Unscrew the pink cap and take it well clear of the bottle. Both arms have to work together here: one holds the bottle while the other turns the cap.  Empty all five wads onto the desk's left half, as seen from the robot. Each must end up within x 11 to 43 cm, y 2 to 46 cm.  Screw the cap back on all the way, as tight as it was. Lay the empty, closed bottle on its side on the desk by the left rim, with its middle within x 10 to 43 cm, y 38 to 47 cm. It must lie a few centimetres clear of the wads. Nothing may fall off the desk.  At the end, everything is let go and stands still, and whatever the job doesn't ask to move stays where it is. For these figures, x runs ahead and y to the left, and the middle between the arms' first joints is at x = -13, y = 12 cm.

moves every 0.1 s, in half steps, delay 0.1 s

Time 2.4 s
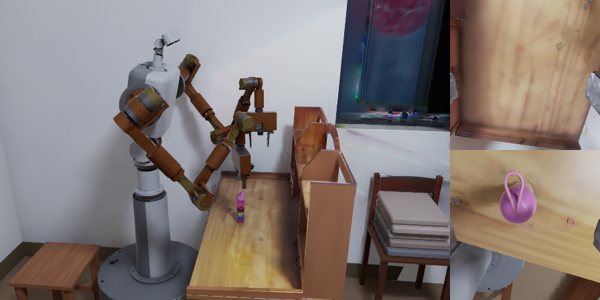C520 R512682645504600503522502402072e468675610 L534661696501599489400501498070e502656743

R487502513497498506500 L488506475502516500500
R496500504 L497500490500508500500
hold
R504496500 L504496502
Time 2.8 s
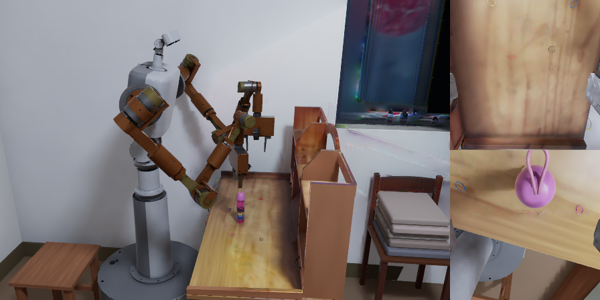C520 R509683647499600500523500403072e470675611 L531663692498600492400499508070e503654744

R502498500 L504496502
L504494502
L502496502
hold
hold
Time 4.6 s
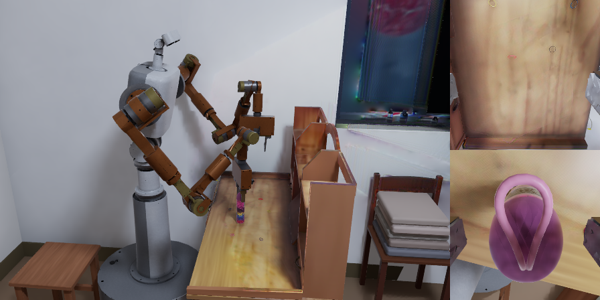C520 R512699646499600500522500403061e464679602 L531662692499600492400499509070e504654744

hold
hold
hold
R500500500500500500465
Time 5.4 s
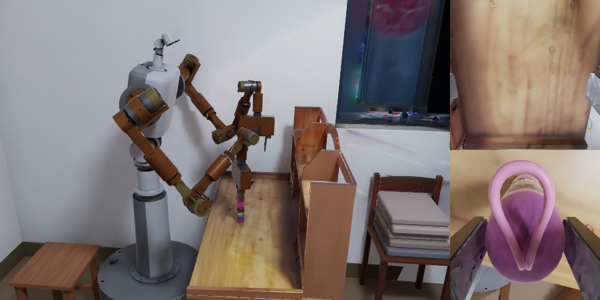C520 R512700646499600500523500403036e465679601 L531662692499600492400499509070e503654744

R500500500500500500491
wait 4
R500478500 L497510486494500501500
R500456500 L493518472486500501500
R508450503520500498490 L488530457476500502500e493526533
R515454509542500494490 L483540445470500503500e490536545
R517470506550500495490 L483546445470500503500
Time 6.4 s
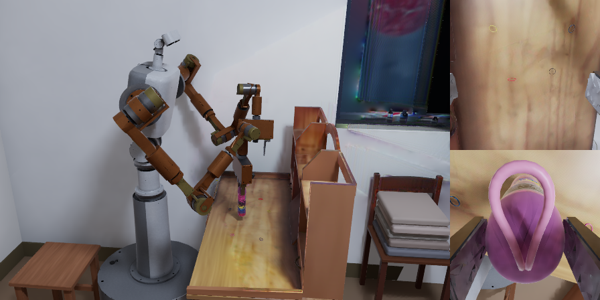C520 R513691647500599510523510403036e467678601 L529666684498598478400500510070e502658747

R517484506550500495490e465518465 L485546443470500503500
R517490506548502496490e458520462 L485550445474500504500e478534540
R516492505548500496490 L485552447478500504500e486528547
R516492505550500497490 L492558457486498501500
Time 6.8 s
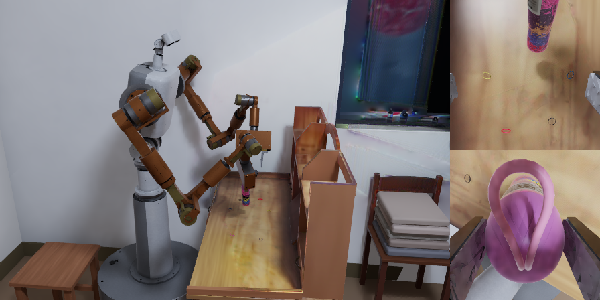C520 R517687648504589546524543413036e459682596 L526676671496591458401500510070e496666755

R517492506550500497490 L492564461492498501500
R517492506550500495490 L493558469e502508526
R517492506550502495490e450512483 L496550474e519498528
R513494505542502498490e462510481 L503538484
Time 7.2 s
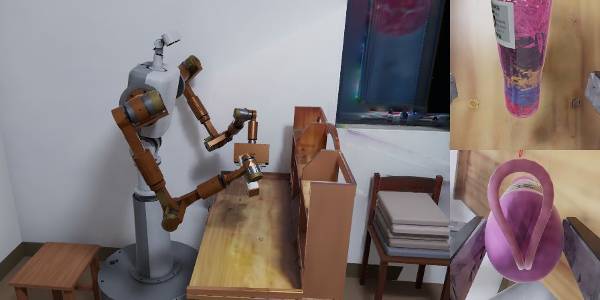C520 R522685650507566575526571435036e448685594 L524688664495588453400499510070e494669760

R508496501532500499490 L499526488
R506496501522500498490 L497516492e526490520
R504498502514500499490 L499510494e537484527
R502498502506500499490e497502488 L504506500
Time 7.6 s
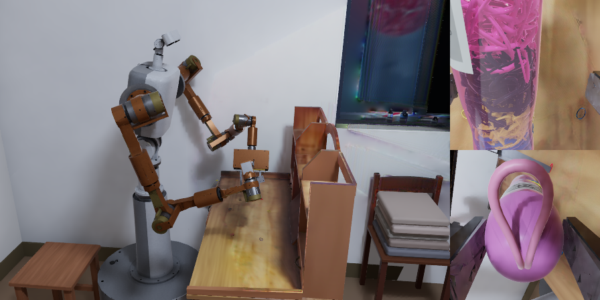C520 R524684650508549587527583451036e443686592 L524693661495588453400499509070e497668763

Re501502486
hold
hold
hold
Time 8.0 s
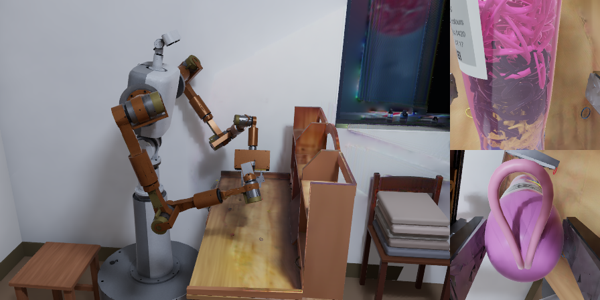C520 R524684651508547588527584453036e442686591 L524693661496588453400500509070e499667764

L506496501500500500460
L510494503500500500460
L508496503500500500471e521488512
L502500502500500500488e519490512
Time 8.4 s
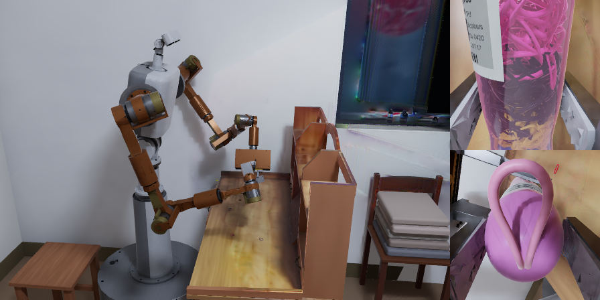C520 R523684651508547588527584453036e442686591 L525693661495588453400500509035e500667765

L502500502500500500489
L502500500500500500489
L502500500500500500489
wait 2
R500500500497480462490
R500500498493458424490
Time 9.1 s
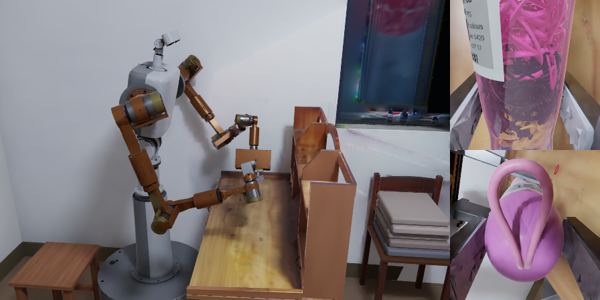C520 R524683651508547588533582453036e442686590 L525693661495588453400500509034e502666766

R500502496492454414490
R500502498492454414490
R500500498492454414490
R500500498492454414490
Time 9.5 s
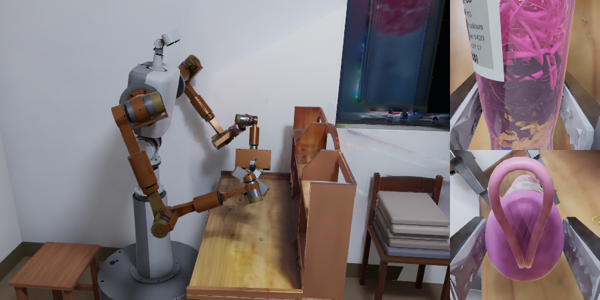C520 R524684650508547588588539471036e443687580 L525693661495588453400499510034e502666766

R500500498492454412490
R500500498492454412490
R499498494496474452490
R499498492499494490490
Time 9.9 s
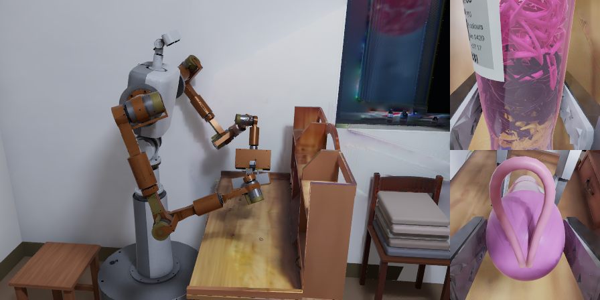C520 R524684650508546588598479502036e443686572 L525693661495588453400499510034e502666766

R499498494
hold
hold
hold
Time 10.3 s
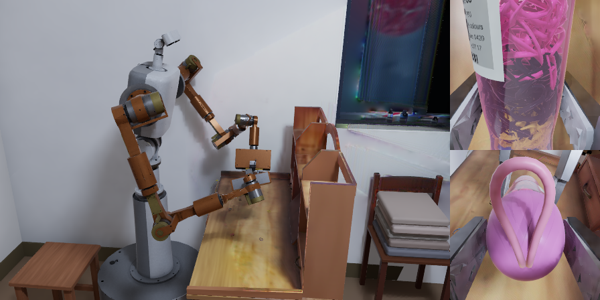C520 R524683649508546588597477503036e443686570 L525693661495588453400499510034e502666766

hold
R499490484
R497482468
R498478456 L496518518512500499490e523484510
R496476452 L494536539526500498490e531478509
R495474448 L494558563540500496490
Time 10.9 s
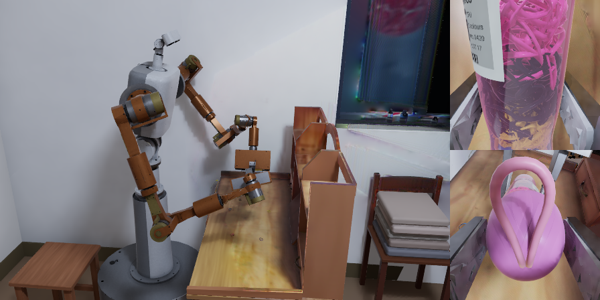C520 R523680642508546588597477503036e444685567 L525695664495591459400499509034e504664767

R495472448 L489572575548500496490
R498476456 L485574580552500495490
R497482464 L487572580554500495490
R498492480 L492556567552502495490e510474461
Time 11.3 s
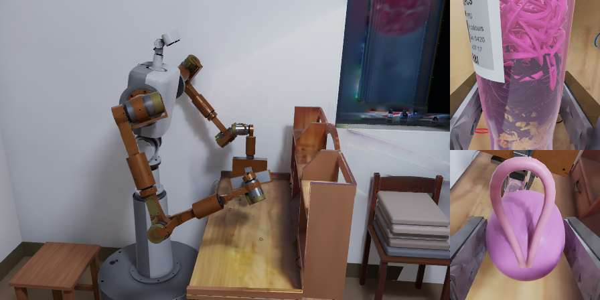C520 R523674633508546588597476503036e445684561 L523710680498600493400499509034e506661764

R499498494 L497542556552502495490e511466449
L502522540546500494490
L501512528538500495490
L503498532532500497490
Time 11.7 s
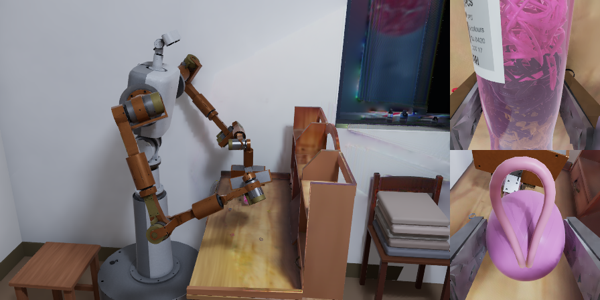C520 R523674631509546588597476503036e445683559 L522718692502596529400500509034e507656754

L503488538530500497490
L504486542526500498490e512476483
L504488542524500498490e515478491
L506488544522500498490
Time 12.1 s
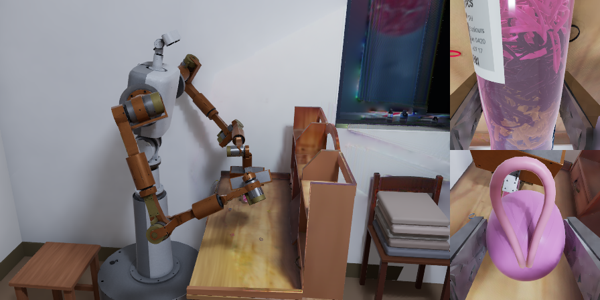C520 R523674631509546588597476503036e445683559 L522717699504588548400499509034e507652748

L504490544520500498490
L504492546516500499490
L504494546514500499490
L504496548512500499490
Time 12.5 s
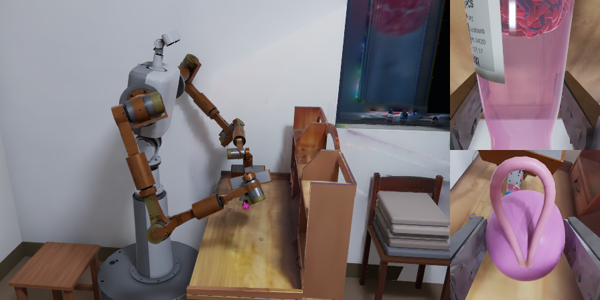C520 R523674631509546588597476503036e445683559 L524714709505580559400500509034e509651749

L504496548510500499490e517498529
L505498550508500499490e519500534
L505500552506500499490
L507498552506500499490
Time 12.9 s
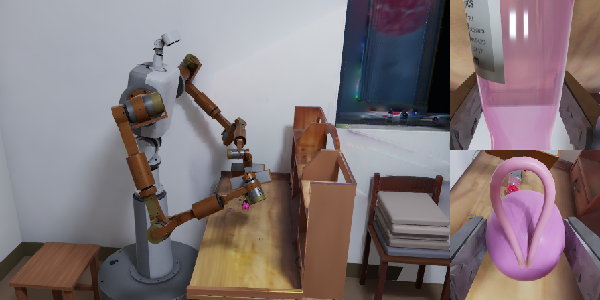C520 R522674631509546588597476503036e445683559 L524714719506576564400499509034e512652755

L505498552
L504472540494500501490
L505446532484500501490
L505440489468500503490
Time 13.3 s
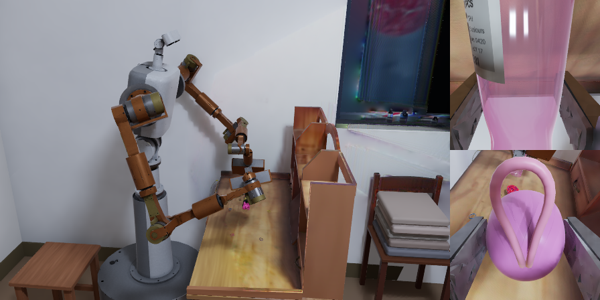C520 R522674631509546588597476503036e445683559 L525710728506577563400499510034e515654765

L504446451456500504490
L503452427452500504490
L503456421452498504490
L502460413452500504490
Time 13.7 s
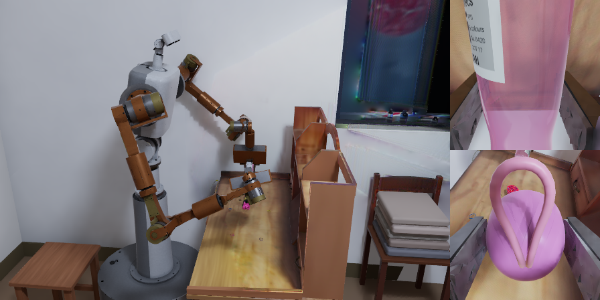C520 R522674631509546588597476503036e445683559 L526699717503593537400499510034e518652772

L502464409452500504490e490512503
L501472403450500505490e482520498
L498480396450500505490
R501508514 L498486394454500504490
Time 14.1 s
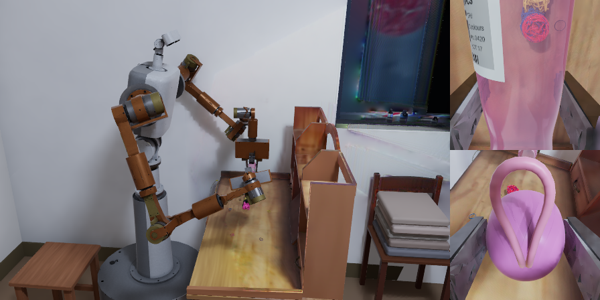C520 R522674631509546588597476503036e445683560 L527692698500600501400500509034e517654773

R503514530 L498488392454500504490
R504522544 L496492392454500504490
R505526552 L496494392456500504490
R504524546 L498502412466500505490
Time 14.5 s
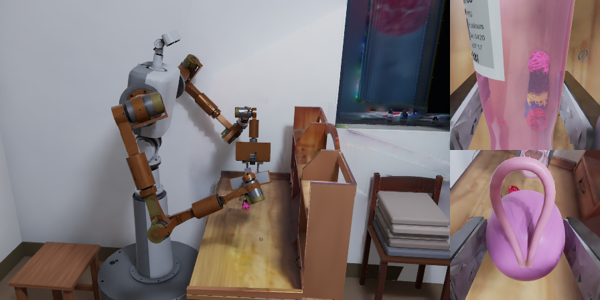C520 R522678637508547588597477503036e444684563 L526689674497594467400500509034e513658772

R504520540 L498508432474500504490
R503514528 L498516460488500501490
R502510518 L496520482
R501504508 L499512494
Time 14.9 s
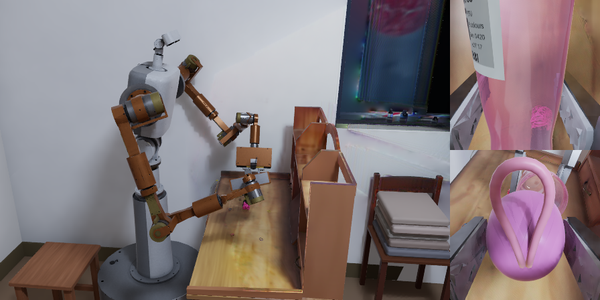C520 R523681644508546588597477503036e443685568 L526691662495588453400499509034e509662770

L500504498e507496505
Le509494507
hold
hold
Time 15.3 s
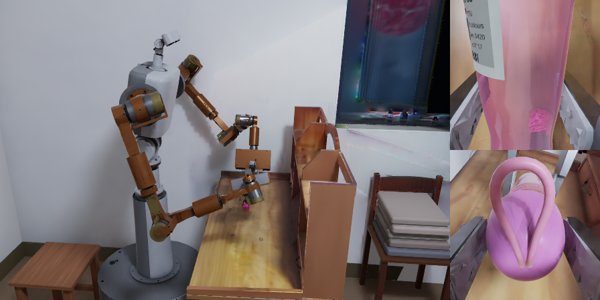C520 R523682645508546588597477503036e443685568 L525693661495589454401499510034e509661770

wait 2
R503502506
R503504512
R503504516
R504506518
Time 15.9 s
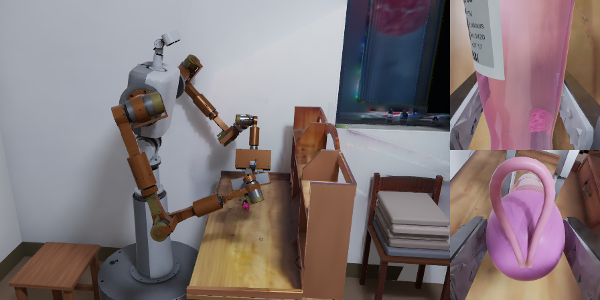C520 R523682646508546588597477503036e443686569 L525693661495589454401499510034e509661770

R505506516
R503504516
R503504512
R501506512
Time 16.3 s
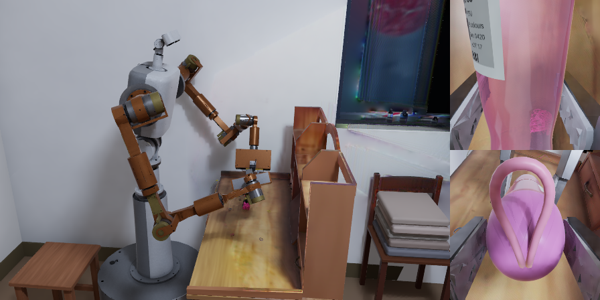C520 R524684650508547588597477503036e444686571 L525693661495588454400499510034e509661770

R501506514
R501506516
R501506512
R501502506
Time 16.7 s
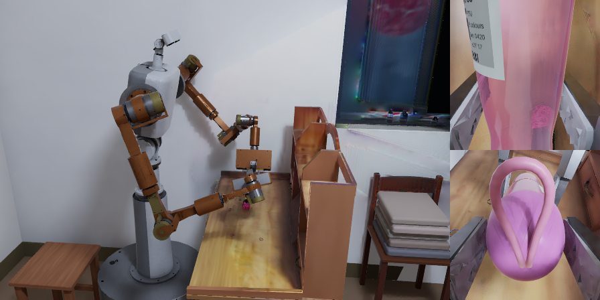C520 R525685652508547588597477503036e444686573 L526694663495589455400499510034e509661771

R498502504
R499502506
R500500504
L500498496
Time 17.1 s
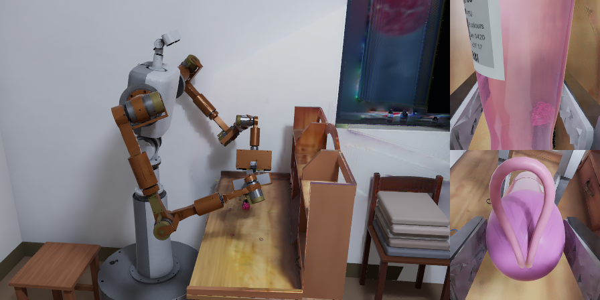C520 R525686652509547588597477503036e444686573 L526694663495590456400500509034e509661771

L500498496
R498498500503514528490 L498496496
R498496498505528554490 L500496496
R498496498506536568490 L499498494
R498498498507542578490 L500498496
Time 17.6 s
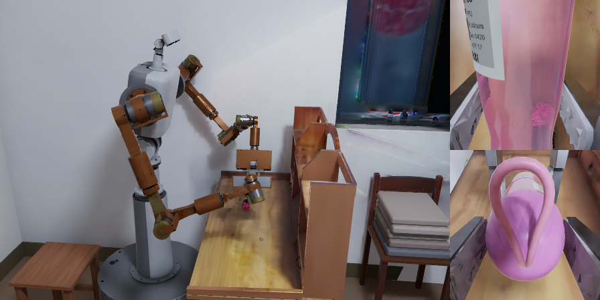C520 R525685652508547588599504488036e444686577 L526694663496589455400499509034e509661771

R500498500507542580490
R500496500507542580490
R500496500507540572490
R498498502508536566490
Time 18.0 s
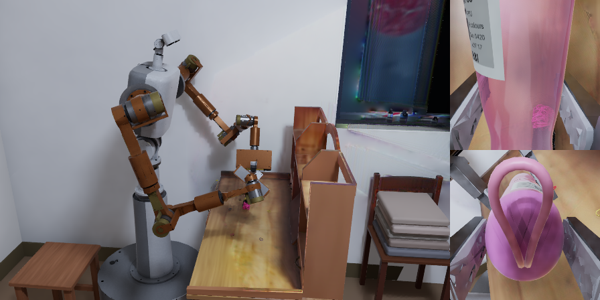C520 R525685652508547588571559462036e443687584 L526694663495589455400500509034e509661771

R498498502507528552490
R500498500504520540490e501500506
R500498498503514530490e501500494
R500500498502512522490
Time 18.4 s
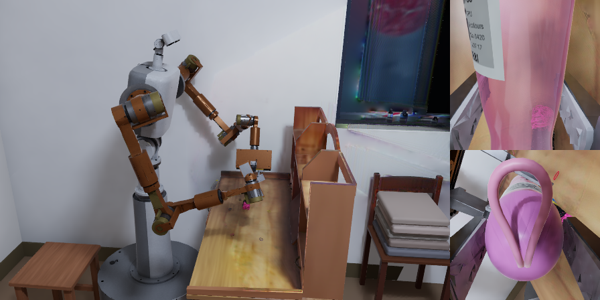C520 R524684652508547588539580454036e443686589 L526693662495589454400499509034e509661771

R500500500501508516490
R500500500501506512490
R500500500501506510490
R500500500501506510490
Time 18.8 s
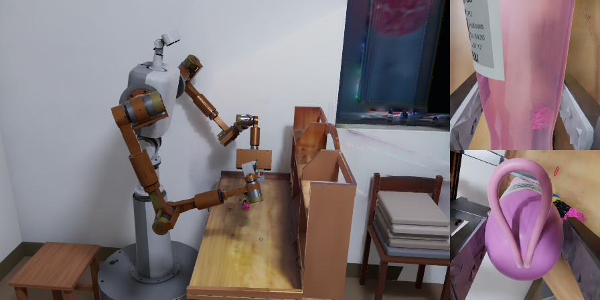C520 R524684652508547588528584453036e443686589 L526693662495589454400499509034e509661771

R500500500501506510490e499502486
R500500500500500500490
R500500500
hold
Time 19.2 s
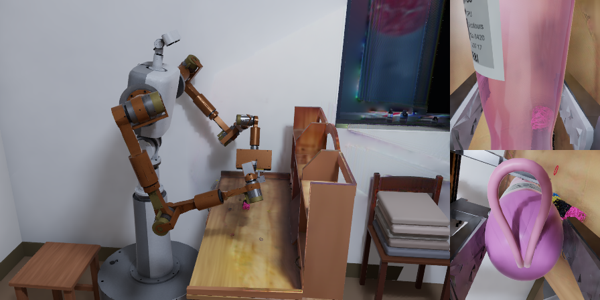C520 R524684652508547588526584453036e443686587 L526693662495589454400499509034e509661771

hold
hold
R500500500500502502527
R500500500500502502527
R500500500500500500512
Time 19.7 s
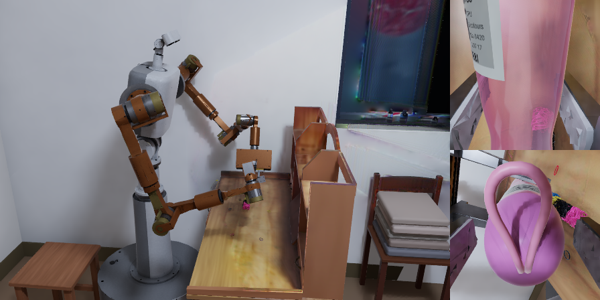C520 R524684652508547588524585453056e443686587 L526693662495589454400499509034e509661771

hold
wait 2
R499494488
R498486476
R496474454 L504504518504486502490
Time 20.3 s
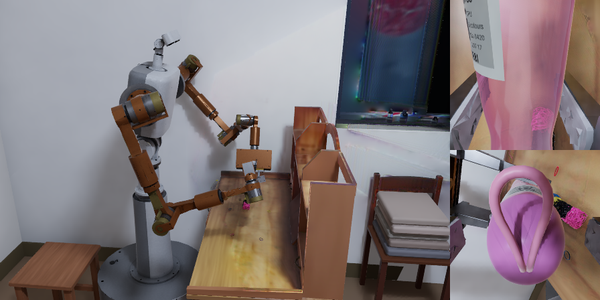C520 R525683651508547588525585453063e443686587 L526693662495589454400499509034e509661771

R494466434 L507506535508474501490
R496466432 L511510557514462503490e500504524
R496468438 L515514573520452504490e500506522
R496478456 L517514577520450502490
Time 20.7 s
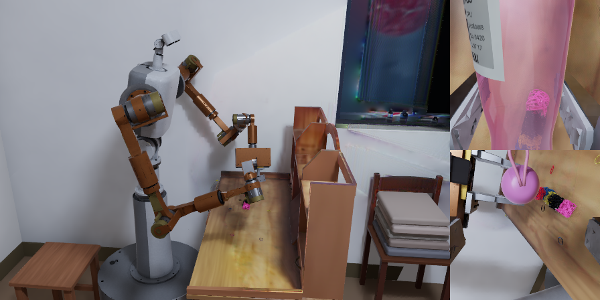C520 R523677638508547588524585453063e445686580 L528694670503592461401498486034e508663773

R497484470 L515514575520448502490
R499492486 L515514577520448502490
L517514577520450502490
L515514577520450504490
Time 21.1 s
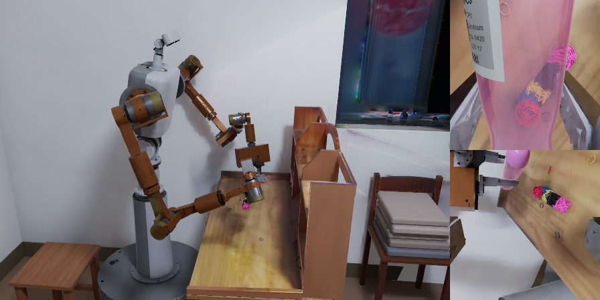C520 R523674633508547588524585453063e447685577 L531697687513597479414501449034e506665775

L515512577520448504490
L515512575520448502490
L515514575520448502490
L513514577520448504490
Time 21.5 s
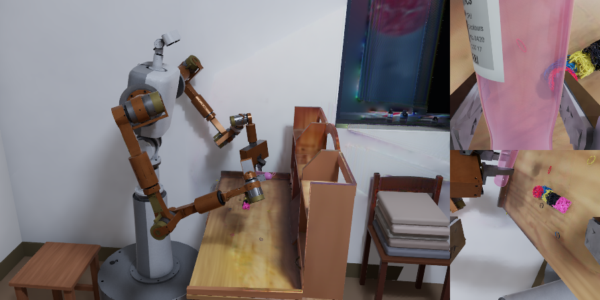C520 R523674633508547588524585453063e447685577 L535700703515599500439509421034e504667775

L513514577518448504490
L513516577518448502490
L513518579520448502490
L513520579520448504490
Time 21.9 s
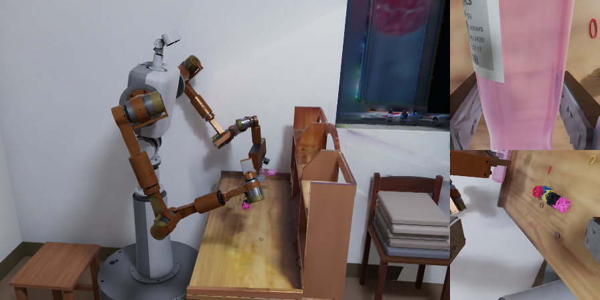C520 R523674633508547588524585453063e447685577 L538703720509598519474521406034e502668776

L513522579520448504490
L514530581520448504490
L514538585520448504490
L510552569514464503490
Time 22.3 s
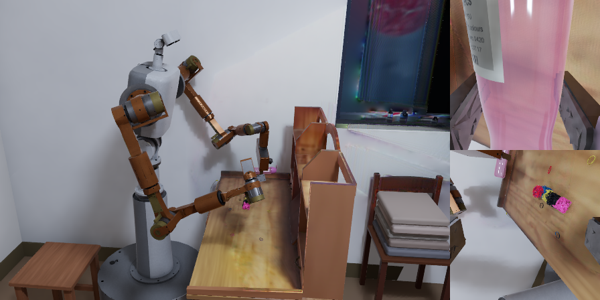C520 R523674633508547588524585453063e447685577 L541708736496594535510535407034e501669777

L507564554508480501490
L503562536504490502490
L500552524
L499536514
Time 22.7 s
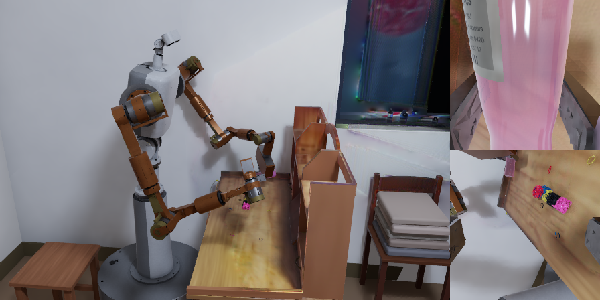C520 R523674633508547588524585453063e447685577 L542720747489591539523541412034e498672782

L501526510
L501516506
L500510504
L500506502
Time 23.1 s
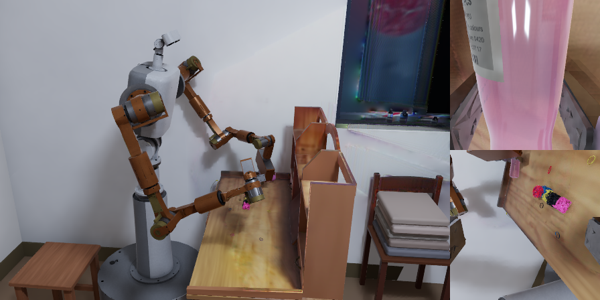C520 R523674633508547588524585453063e447685577 L542725748489591539524541412034e497672783

hold
hold
hold
L500498500500500500518
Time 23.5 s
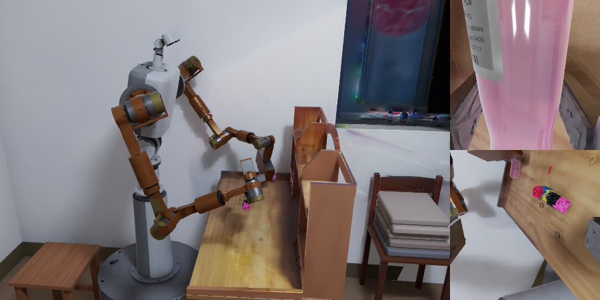C520 R523674633508547588524585453063e447685577 L542726748489591539524541412034e497672784

L500496500500500500518
L500486498500500500508
L501478494
L505462484
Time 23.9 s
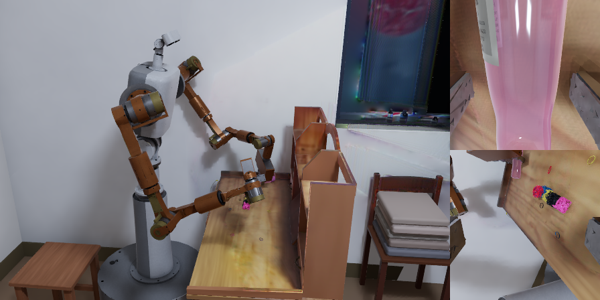C520 R523674633508547588524585453063e447685577 L542724749489591540523541412052e498672783

L508446477
L507434469
L509430467498502500500
L495448448492534505500
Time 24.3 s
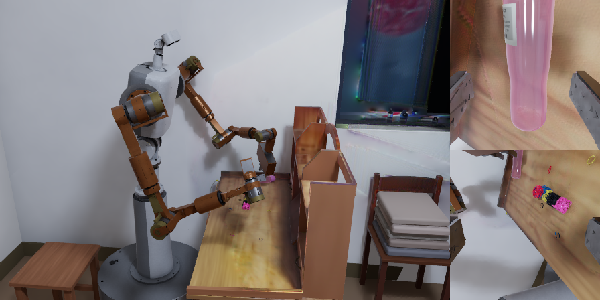C520 R523674633508547588524585453063e447685577 L543713744489591540523541412052e501669779

L480466434487562509500
L472484432487570511500
L472496438487572511500
L470502438485572511500
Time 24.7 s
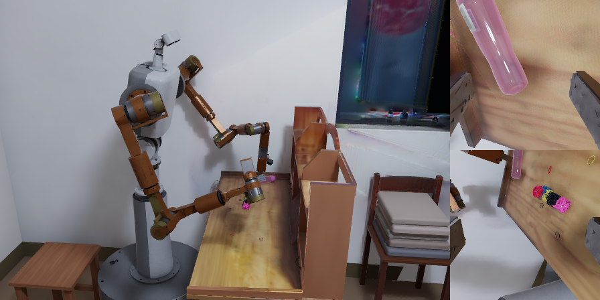C520 R523674633508547588524585453063e447685577 L539707731498594534481533408052e503667776

L468504441485572511500
L469506443485572511500
L471506442485572513500
L471506442485572513500
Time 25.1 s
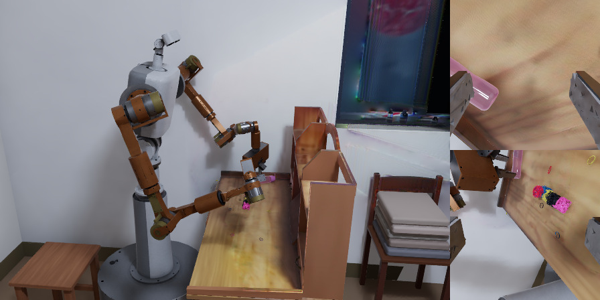C520 R523674633508547588524585453063e447685577 L533708718505597522432519430052e505666776

L469506443485572511500
L468506441485572511500
L468506441487572511500
L475504452489558509500
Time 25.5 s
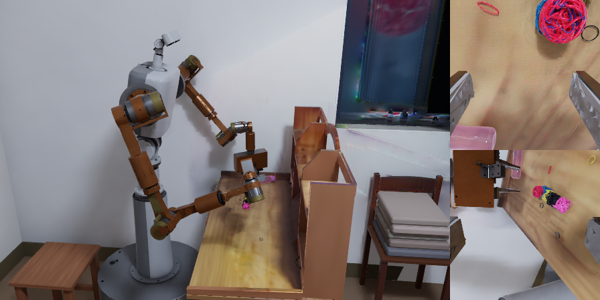C520 R523674633508547588524585453063e447685577 L526709705504600508403505475052e507664777

L480502462491546507500e503496494
L486502475492532505500e499500494
L491502485496520504500
L495500490498510502500
